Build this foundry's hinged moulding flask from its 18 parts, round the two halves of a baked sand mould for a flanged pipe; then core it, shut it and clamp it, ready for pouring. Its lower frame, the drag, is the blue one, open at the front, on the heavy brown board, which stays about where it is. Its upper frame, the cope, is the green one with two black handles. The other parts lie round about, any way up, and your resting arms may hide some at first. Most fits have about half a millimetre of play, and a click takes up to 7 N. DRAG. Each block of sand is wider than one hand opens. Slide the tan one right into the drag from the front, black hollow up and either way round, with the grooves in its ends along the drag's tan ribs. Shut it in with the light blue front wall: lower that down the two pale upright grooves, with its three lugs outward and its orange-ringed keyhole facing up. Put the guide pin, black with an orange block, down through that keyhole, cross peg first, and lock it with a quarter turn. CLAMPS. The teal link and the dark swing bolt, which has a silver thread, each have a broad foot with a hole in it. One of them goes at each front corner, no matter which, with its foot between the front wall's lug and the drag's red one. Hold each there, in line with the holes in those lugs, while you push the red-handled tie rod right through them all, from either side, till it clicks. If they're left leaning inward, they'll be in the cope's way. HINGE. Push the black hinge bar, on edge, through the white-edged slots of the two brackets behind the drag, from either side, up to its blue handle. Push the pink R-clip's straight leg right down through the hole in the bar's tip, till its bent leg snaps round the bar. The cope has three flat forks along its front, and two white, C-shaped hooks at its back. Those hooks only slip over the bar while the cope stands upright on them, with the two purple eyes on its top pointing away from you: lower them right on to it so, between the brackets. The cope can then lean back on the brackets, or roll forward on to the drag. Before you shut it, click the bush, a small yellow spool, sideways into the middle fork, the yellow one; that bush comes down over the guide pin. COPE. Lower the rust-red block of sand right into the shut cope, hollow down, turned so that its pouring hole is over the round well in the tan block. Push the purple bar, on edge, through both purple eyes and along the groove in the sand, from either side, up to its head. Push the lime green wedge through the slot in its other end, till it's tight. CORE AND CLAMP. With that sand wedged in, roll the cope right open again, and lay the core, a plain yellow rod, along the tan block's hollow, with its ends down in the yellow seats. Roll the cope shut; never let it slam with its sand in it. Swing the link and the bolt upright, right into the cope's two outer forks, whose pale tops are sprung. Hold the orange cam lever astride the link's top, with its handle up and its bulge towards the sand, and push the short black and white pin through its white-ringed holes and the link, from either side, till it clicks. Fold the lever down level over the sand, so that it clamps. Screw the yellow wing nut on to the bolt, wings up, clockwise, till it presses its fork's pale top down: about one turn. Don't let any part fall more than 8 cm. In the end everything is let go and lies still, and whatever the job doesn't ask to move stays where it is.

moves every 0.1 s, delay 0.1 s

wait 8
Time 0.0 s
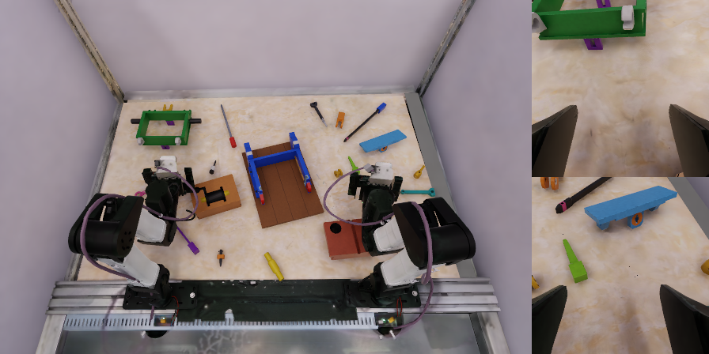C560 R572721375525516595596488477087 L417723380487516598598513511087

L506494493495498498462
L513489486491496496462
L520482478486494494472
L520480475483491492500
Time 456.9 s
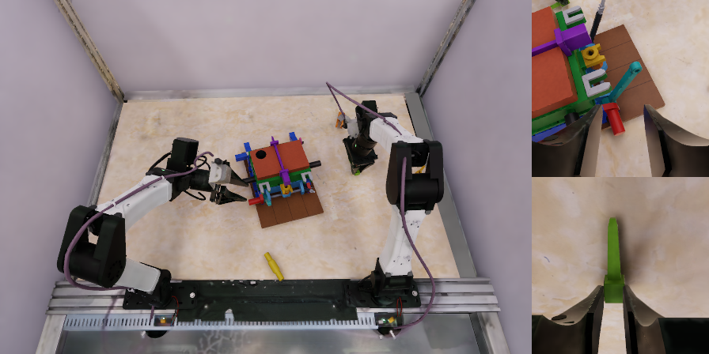C560 R563737389497599517597499523017 L476705351597526498494515401039

R499472502
R499479500
R500481500
R499481502
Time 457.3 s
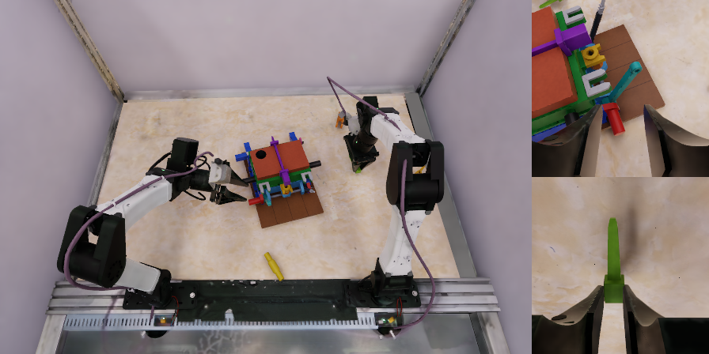C560 R563734389497599515597499523017 L476705351597526498494515401039

R500481504503500500490
R500482504504500500490
R499486505503500500490
R499494501
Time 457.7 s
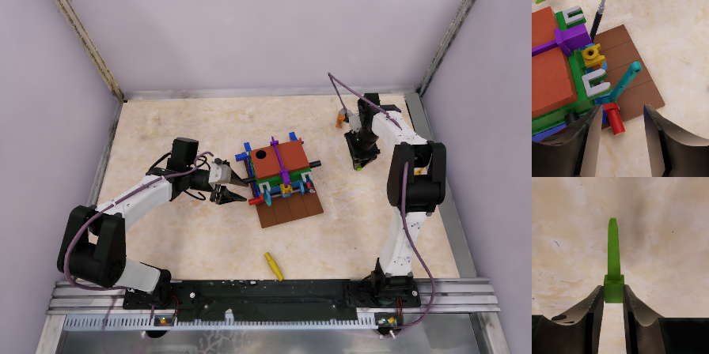C560 R563730389497598518597499523017 L476705351597526498494515401039

hold
R500504499
R500505499
R500504499
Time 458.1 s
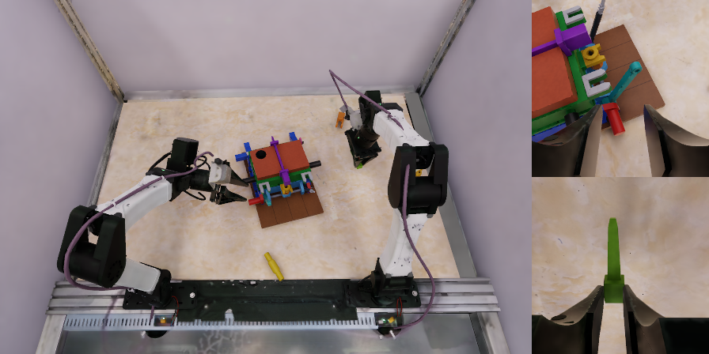C560 R563728390497598519597499523018 L476705351597526498494515401039

R500504500
R500504500
R500504500
R500504500
R500504500
R500504500
R496505488499507500490
R493505477499515500490
R490506466499522500490
R487499463501526500490
R486491469505528499490
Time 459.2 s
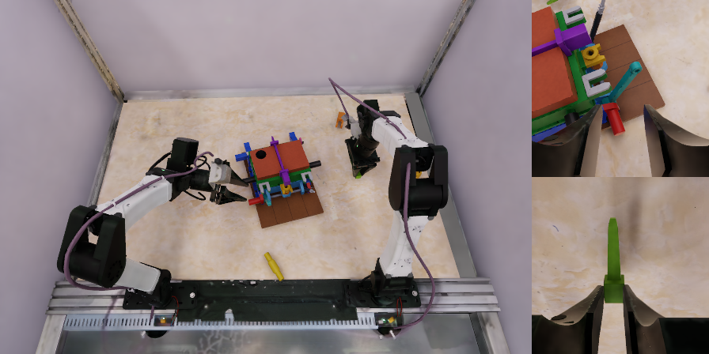C560 R562733381498599512599500513018 L476705351597526498494515401039

R487489473507530499490
R488493471505531499490
R489497469504532499490
R489499468503531499490
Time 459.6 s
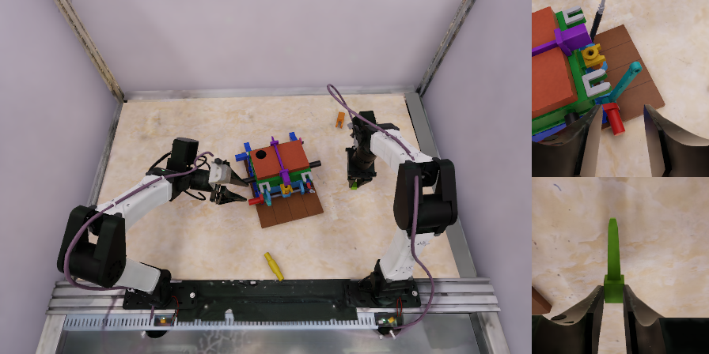C560 R558731371502599513599500489018 L476705351597526498494515401039

R489499468503531498490
R489499468503532498490
R490500468504532498490
R491501465503532498490
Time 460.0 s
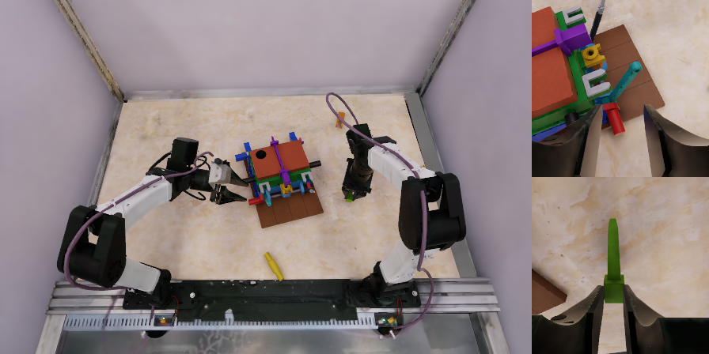C560 R554731360505599512593499464018 L476705351597526498494515401039

R492501464502532498490
R492501464502532498490
R492502462501533498490
R494503459499533497490
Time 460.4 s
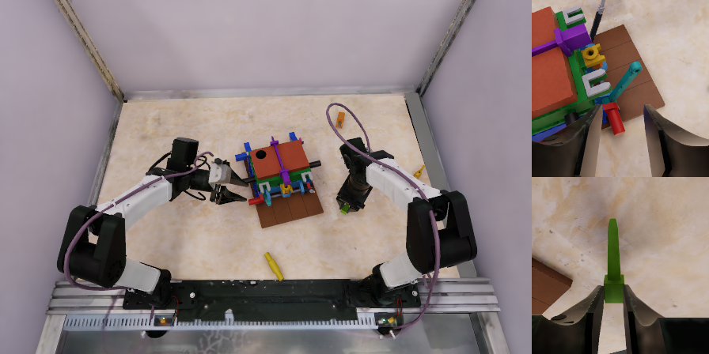C560 R550731351508599512581501441018 L476705351597526498494515401039

R495504458498533497490
R497509461498530497490
R499515464498528497490
R503520474498521496490
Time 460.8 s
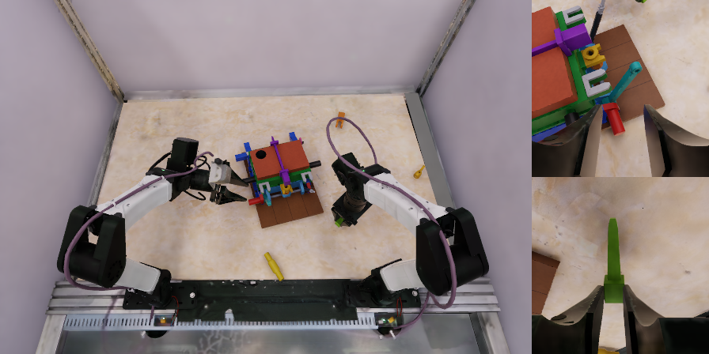C560 R546732340509599509564501423018 L476705351597526498494515401039

R506521485499515496490
R507516493500510496490
R506511498502506496490
R506508499502504496490
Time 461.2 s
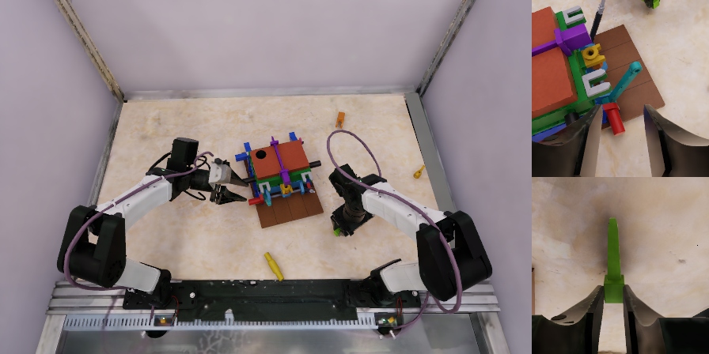C560 R546736335510599505553499416018 L476705351597526498494515401039

R507507498501503496490
R507507496500502496517
R507507496500502496517
R506506496500502496516
